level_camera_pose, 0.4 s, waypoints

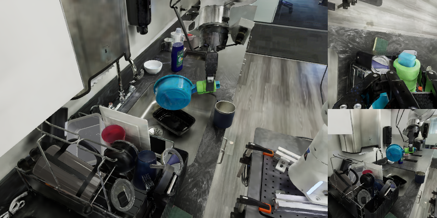R 131 348 519, -6 77 -64, -21 -63 -74, 32. Camera 705, 0 63 77, 100 0 0
R533587380494577436479437426032

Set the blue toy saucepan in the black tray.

R534609415504598482460485410000
